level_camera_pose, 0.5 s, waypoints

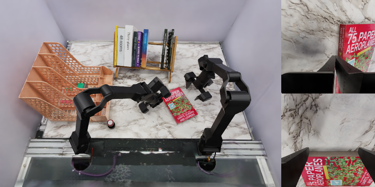R 304 813 473, -18 98 -8, 42 0 -91, 83. L 115 822 415, 51 84 19, 76 -55 36, 0. Camera 853, 1 87 50, 100 -1 0
R576703368482598492542500409083 L529705354551584519576445536000

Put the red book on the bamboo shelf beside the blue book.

R573707367482598492542500409083
